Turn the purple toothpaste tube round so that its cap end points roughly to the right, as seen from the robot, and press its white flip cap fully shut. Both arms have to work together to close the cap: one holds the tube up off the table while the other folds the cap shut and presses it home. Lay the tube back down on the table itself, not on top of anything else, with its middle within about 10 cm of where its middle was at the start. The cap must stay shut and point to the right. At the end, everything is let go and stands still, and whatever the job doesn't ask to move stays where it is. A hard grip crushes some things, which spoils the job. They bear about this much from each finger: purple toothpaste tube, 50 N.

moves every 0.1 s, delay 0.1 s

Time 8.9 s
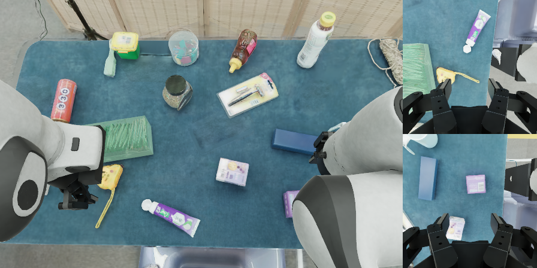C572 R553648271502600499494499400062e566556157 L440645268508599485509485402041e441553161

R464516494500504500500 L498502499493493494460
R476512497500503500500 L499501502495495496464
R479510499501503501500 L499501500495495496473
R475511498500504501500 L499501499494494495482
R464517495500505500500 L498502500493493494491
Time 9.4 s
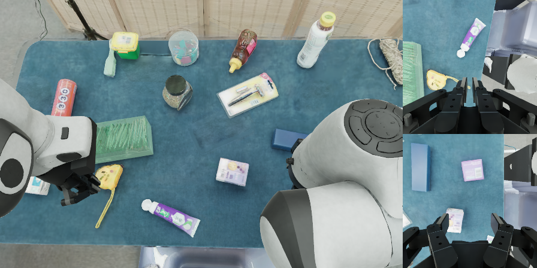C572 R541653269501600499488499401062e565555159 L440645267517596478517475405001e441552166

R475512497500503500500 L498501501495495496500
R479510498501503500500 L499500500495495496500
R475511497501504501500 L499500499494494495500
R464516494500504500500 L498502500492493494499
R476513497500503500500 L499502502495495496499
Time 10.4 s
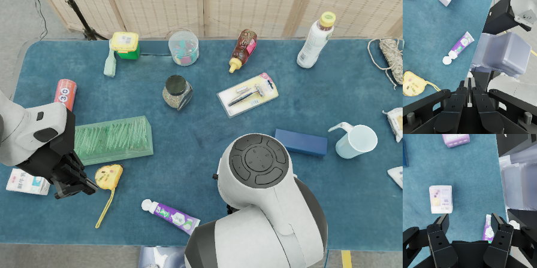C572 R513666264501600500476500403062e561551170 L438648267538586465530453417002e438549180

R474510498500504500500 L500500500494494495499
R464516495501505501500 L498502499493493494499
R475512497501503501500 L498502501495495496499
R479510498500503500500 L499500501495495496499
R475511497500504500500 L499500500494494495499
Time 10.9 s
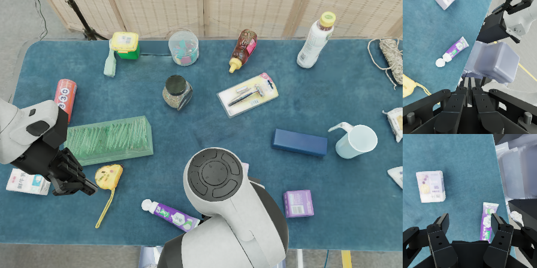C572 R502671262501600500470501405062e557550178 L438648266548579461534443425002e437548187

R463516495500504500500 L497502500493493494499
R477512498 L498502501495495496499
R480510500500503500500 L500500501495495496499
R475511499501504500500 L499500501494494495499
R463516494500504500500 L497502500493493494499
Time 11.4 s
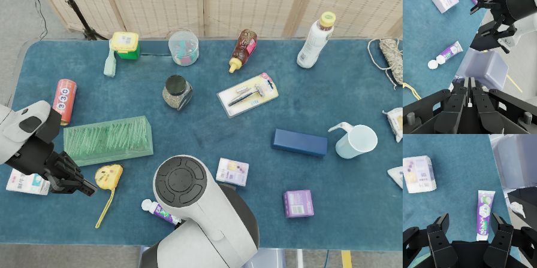C572 R487677260500600501464501407062e554549188 L437649266559570459536432436002e436548192

R476512497500503500500 L498502501495495496499
R481512501500503500500 L500500501496495496499
R477515499501504500500 L500500500494494495499
R468520494500504500500 L497502500493493494499
R478514498 L497502501495495496499
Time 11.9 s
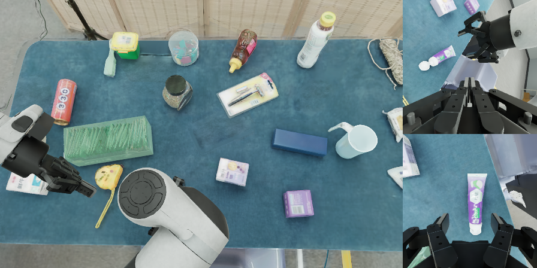C572 R472686257500600500458500409062e549551204 L436650266569560459536422448002e434549199

R491514503501502500500 L499499502497496497499
R495515501 L500498501496496497499
R496519499 L499501500496496497499
R496515501 L498502501497498498499
R497510503 L500500501498498498499
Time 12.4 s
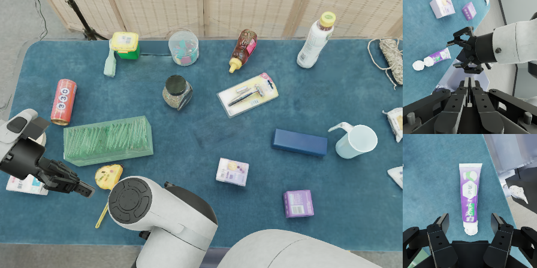C572 R470693257500600501457501410062e548554214 L436651266573555460536419454002e432550202

R496508500 L499499501498498498499
R497508499 L499500501498498498499
R498508501
R498508502 L500500501499498499499
R497508501 L499500500498498499499
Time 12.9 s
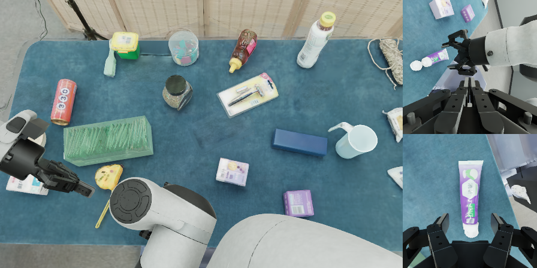C572 R469696257500600501457501410062e546555219 L436651266576552461536417457002e432550204

R498505501
R498502501
hold
hold
hold
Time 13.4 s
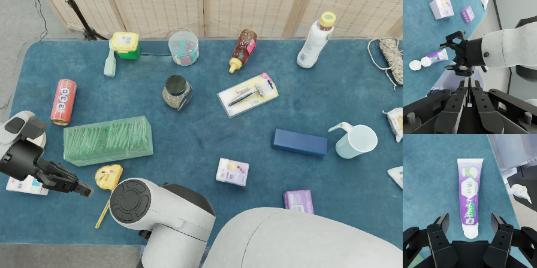C572 R469697257500600501457501410062e546557221 L435651266577551461535416459002e431550204

hold
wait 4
R501513499
R501523499500501500500
R500529499
R499515502
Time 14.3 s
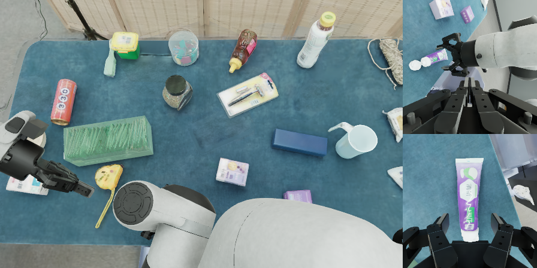C572 R469706256500600500456501410062e544559225 L435651266577551461535416459002e431550205

R499508502
R500508500
R502513499
R500511500
R500507502
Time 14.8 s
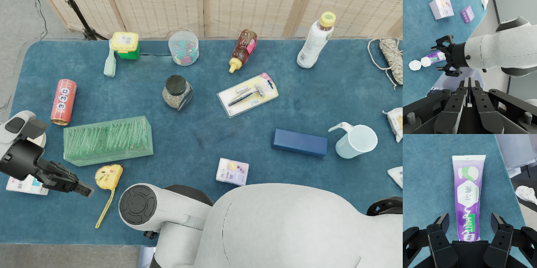C572 R469711257500600501456501410062e541563230 L435651266577551461535416459002e431550205

R499506500
R500507500
R500508500
R499505501e492501497
R499502500e494500495
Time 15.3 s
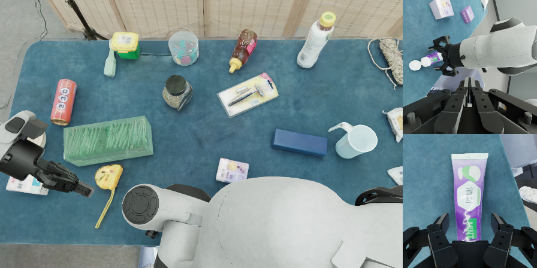C572 R469714257500600501456501410062e539564232 L435651266577551461535416459002e431550205

hold
R501497501
R502498501
hold
hold
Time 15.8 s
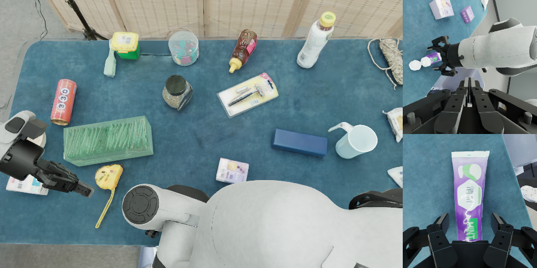C572 R469714257500600501456501410062e538564231 L435651266577551461535416459002e431550205

hold
hold
hold
hold
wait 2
R500500500500500500460
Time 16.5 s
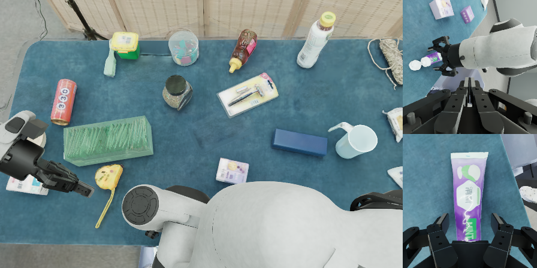C572 R469714257500600501456501410062e538564231 L435651266577551461535416459002e431550205

R500499500500500500460
R500498500500500500460
R500498500500500500460
R500498500500500500460
R500499500500500500468
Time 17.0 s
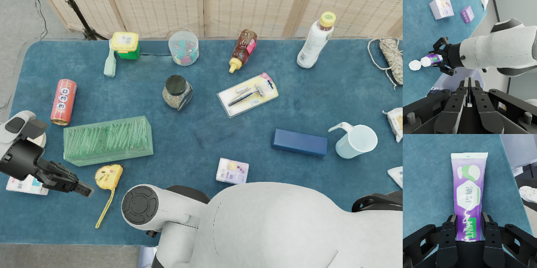C572 R469713257500600501456501410030e540562228 L435651266577551461535416459002e431550205

R500484501500500500470
R500469501500500500470
R501462501500500500470
R504465501500492500490
R505469504499485500490e512486472
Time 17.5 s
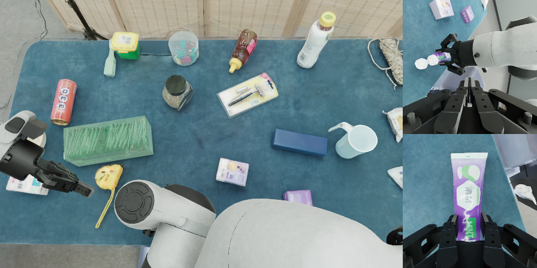C572 R469701257500600502460501408030e544558222 L435651266577551461535416459002e431550205

R505478506499490500490
R503482505500489500490
R503486504500483500490
R506484509500481501490 L506502499498497498499
R508481511500481500490 L512504498495495496499
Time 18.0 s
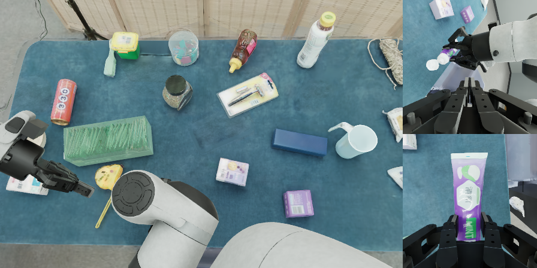C572 R472690261500600501487501401030e547553213 L436650266577550461535415461002e431550205

R505485507499481500490 L516507496494493494499
R505486507499481500490 L515508497494493495499
R505485509500481501490 L514506497495493495499
R506485509500481500490 L514506497495494495499
R506485508500481500490 L514506497494494495499
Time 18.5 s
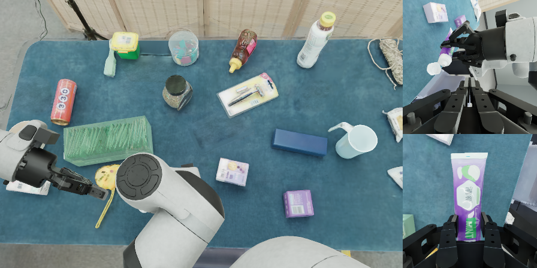C572 R476683265499600501524501403030e550551207 L444654264586538466530408474002e431551207

R505486508500481500490 L514506497494493495499
R506485509500481501490 L514506497494493495499
R506485509500481500490 L514506496494493496499
R506485510500481500490 L514507496495494496499
R505485509500481500490 L514506497495494495499
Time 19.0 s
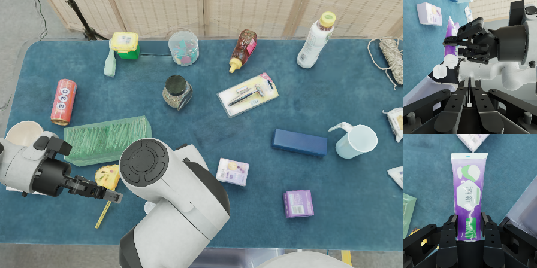C572 R479676270499600501557501418030e551550201 L451656263592527473524404488002e430552210

R506485508500481501490 L514506497494493495499
R506484509500481501490 L514507497494493495499
R506485509500481500490 L514507497494493496499
R505485509499481500490 L515506497494494496499
R506485509500481500490 L515507497495494495499
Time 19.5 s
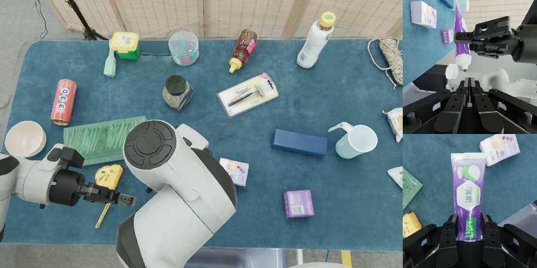C572 R482669274499600500582501443030e553550197 L458659261597516482516401502002e429553213

R506484509500481500490 L515507497495494495499
R506485508500481500490 L514507497494493495499
R505485508499481500490 L514506497494493496499
R505486509500482501490 L514506497495494496499
R504488508500486501490 L512506497496495497499
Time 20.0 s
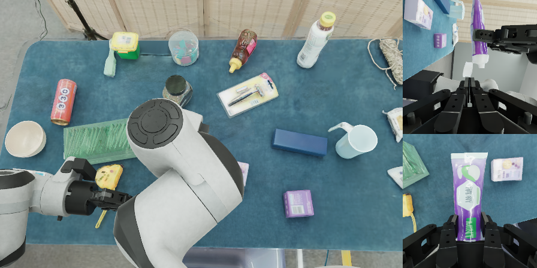C572 R485662279499600499597501475030e554549195 L465662260600505492506401513002e429554216

R503491505500489500490 L510505498497496497499
R502495503500494500490 L505503499
R502495504500495500490 L505502499498499499499
R502494504500493500490 L505502499498498499499
R503492505500492500490 L507503498497497498499
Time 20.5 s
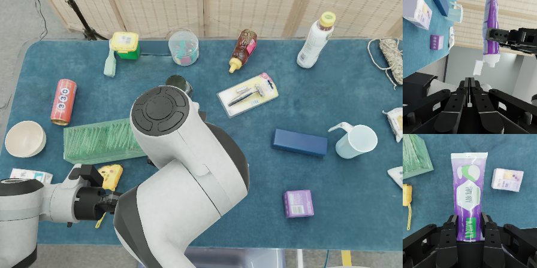C572 R486658281499600499600501492030e555549194 L469664259600501497502402519002e429555218

R502492505501492500490 L507504497498497498499
R503494504501493500490 L506503498498498498499
R501497502500496500490 L504502500
R501498502 L502501499
R500499502
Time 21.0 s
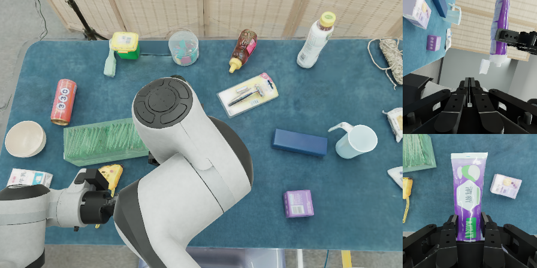C572 R487657281499600499600501500030e555549194 L471664259600498500499402521002e429555220

hold
hold
hold
hold
hold
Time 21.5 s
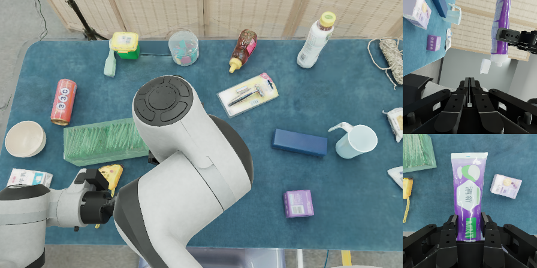C572 R487657282499600499600501500030e555549194 L471665259600499500499402521002e430555219

hold
L515501499
L530502498
L531503499500499501499
L529500500
L527495501
L522485500
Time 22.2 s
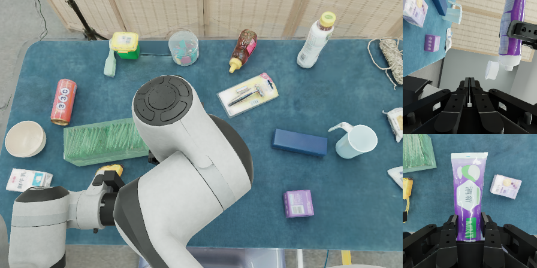C572 R487657282499600499600501500030e555549194 L486664258600499500499402521002e433553214

L510480501
L497475504
R500501498 L497474504
R501502497 L499476507
R499500498 L499479509
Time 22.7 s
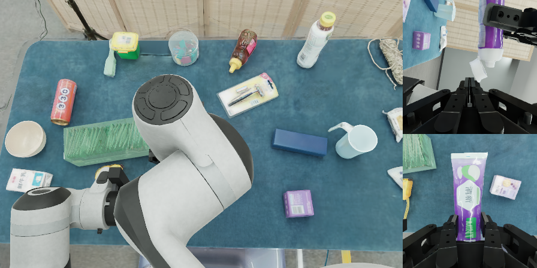C572 R487657282499600498600501500030e555549194 L487653259600500500500402521002e435550203

R499498500 L499487510
L500493511
L500498511
L501501511
L500503511
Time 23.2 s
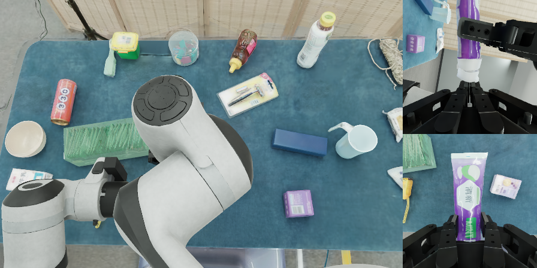C572 R487657282499600499600501500030e555549194 L487650263600499500499402521002e436549200

L500503511
L500502506
R499500497 L500501501
R499500496 L499501498
R499499497 L499499496
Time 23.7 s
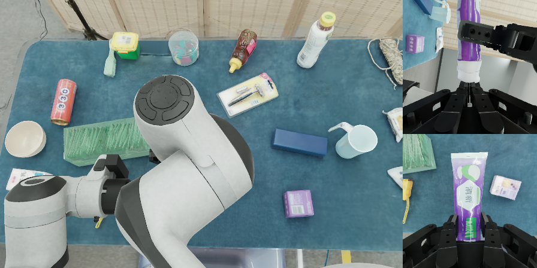C572 R487657282499600499600501500030e555549194 L487650263600499500499402521002e436549201

L500499496
L500499494
R501501502 L500499495
R501501503 L499499497
R501501502
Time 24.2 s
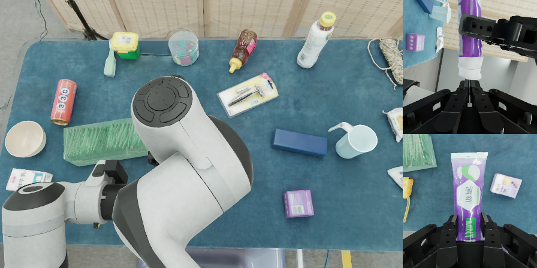C572 R487656281499600498600501500030e555549194 L487650261600499500499402521002e436549198

R500501502
hold
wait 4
R499505497501495500490 L485499499500500504499
R498511495501489501490 L470499498500500507499
R498516492501487501490 L460498498500500508499
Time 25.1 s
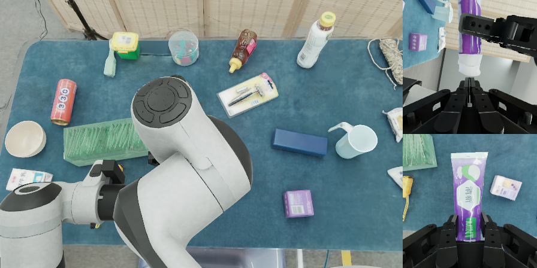C572 R486658281499600500600501508030e555549194 L481650261600505501505402521002e436549195

R499515493501488501490 L463499498500500507499
R499513494501488502490 L466502500500501507499
R498513494501487502490 L465500502500500507499
R499514493501487502490 L464499502500500507499
R498514493501488501490 L465500503500500506499
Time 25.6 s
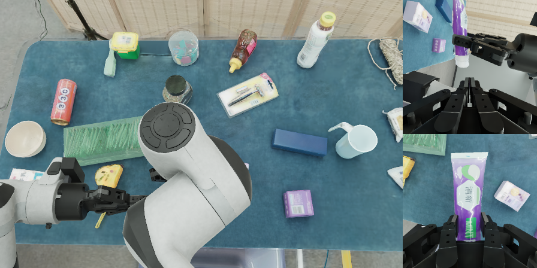C572 R485666278497600501595503531030e555549195 L462650261598518501517404521002e434548190

R498514493501488501490 L465500503499501506499
R498514493501488502490 L465501504499501506499
R499514494501487502490 L464501504500501507499
R499514493501487502490 L465500504500500506499
R498514493501488501490 L465500503500500506499
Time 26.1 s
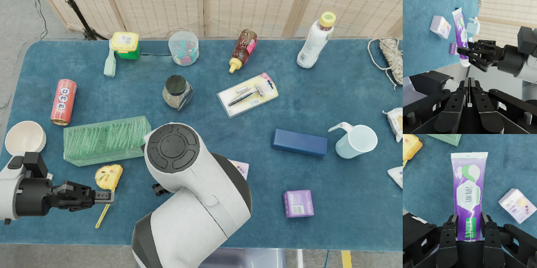C572 R484673274494600502584504555030e554549196 L442650263595531501530407521002e432549192

R498514493501488501490 L465501504500500506499
R499514494501488501490 L464501504500501506499
R498516493501485502490 L480500502499501503499
R498519491502482502490 L494501501
R498521490502481502490 L504502500
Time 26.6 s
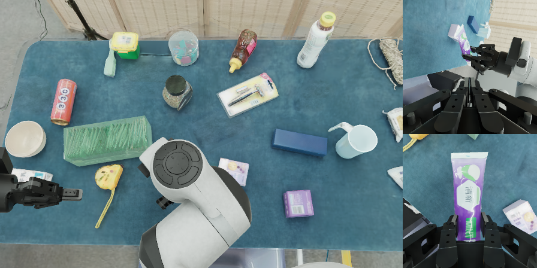C572 R482681271492600502567504574030e553550200 L431650264593537500536410522002e430549194

R498521490502481502490 L502501501
R498520491501482502490 L501500502
R497520491501482502490 L501500502
R498520491501481502490
R498521491502481502490
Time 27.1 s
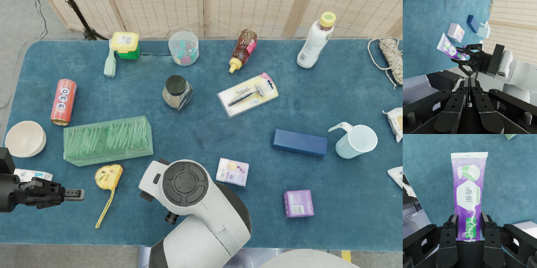C572 R481691266489599501537503593030e550551206 L431650264593537500536409522002e430549194

R498522491502482502490
R497524490502482502490
R498527492501485502490
R499527495501490501490
R500524498501492501490
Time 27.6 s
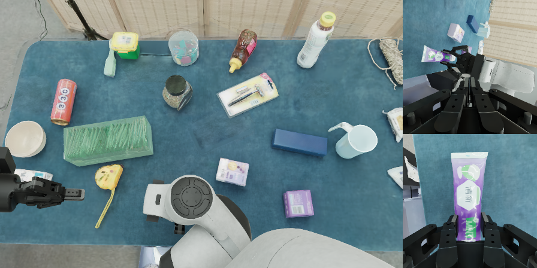C572 R480704261486599500509501600030e546554216 L431650264593537500536409522002e430549194

R500513499501496500490
R499510500
R500509501
R500512500
R500511501
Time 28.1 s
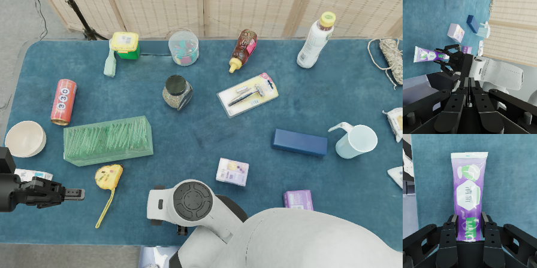C572 R480711260486599500505501600030e543558223 L431650264593537500536409522002e430549194

R500507501
R499506500
R500507500
R500508501
R500505501
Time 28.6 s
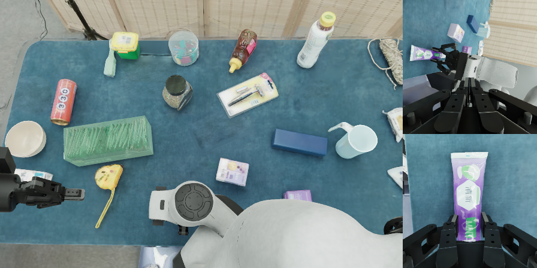C572 R480715260486599500505501600030e541560226 L431650264593537500536409522002e430549194

hold
hold
hold
hold
R500499500500500500528
R500499500500499500528
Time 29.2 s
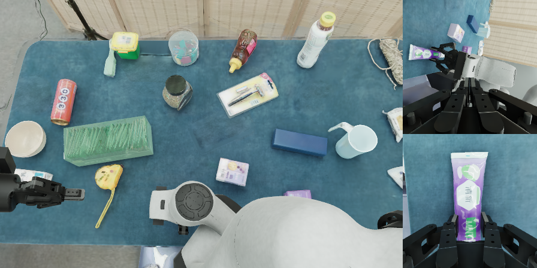C572 R479715261486599500506501600030e540561227 L431650264593537500536409522002e430549194

R500498500500500500528
R500498500500500500521
R499475501500500500511
R497453501
R499436503
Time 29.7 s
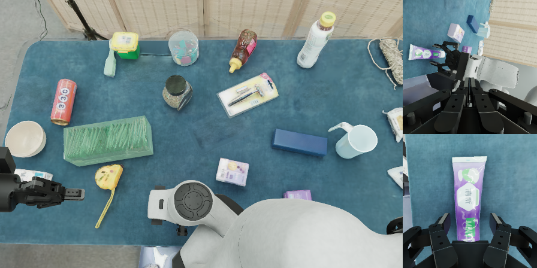C572 R478706262485599501506500600058e543558221 L431650264593537500536409522002e430549194

R499440500
R497469498
R499492499
R501507500
R500504501
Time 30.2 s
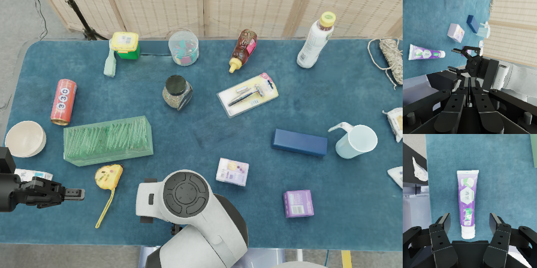C572 R478691262486599500506501600058e550551203 L431650264593537500536409522002e430549194

R499499501
hold
hold
hold
hold
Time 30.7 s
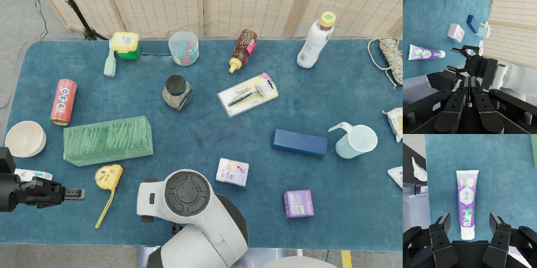C572 R478691262486599500505500600058e550551204 L431650264593537500536409522002e430549194

hold
hold
hold
hold
hold
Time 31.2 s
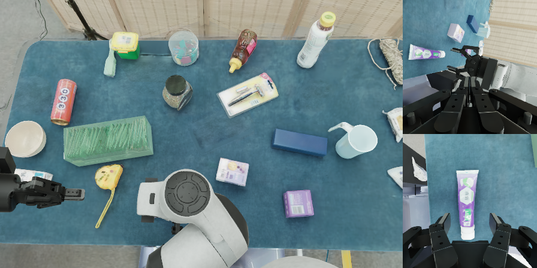C572 R478691262486599500505500600058e550551204 L431650264593537500536409522002e430549194

hold
hold
hold
hold
hold
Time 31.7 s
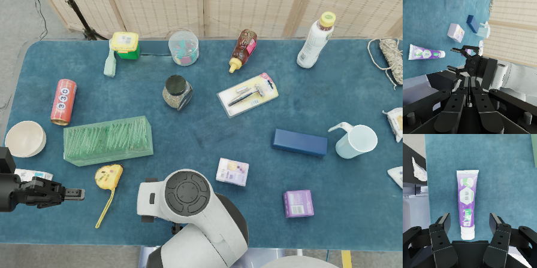C572 R478691262486599500505500600058e550551205 L431650264593537500536409522002e430549194

done
